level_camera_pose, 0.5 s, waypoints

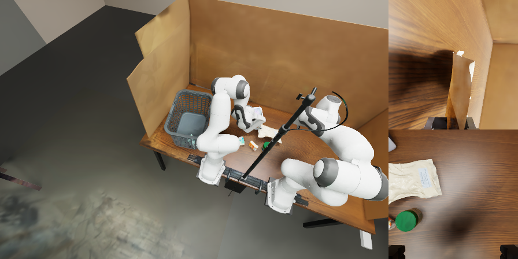R 726 957 620, 2 100 -1, 94 -3 -35, 78. L 535 1200 786, 84 48 -26, 49 -87 1, 6. Camera 1300, 0 84 54, 100 0 0
R682739405502600499594497465078 L634800446584548474549413501006

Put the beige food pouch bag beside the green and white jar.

L632804446583550476552414498078
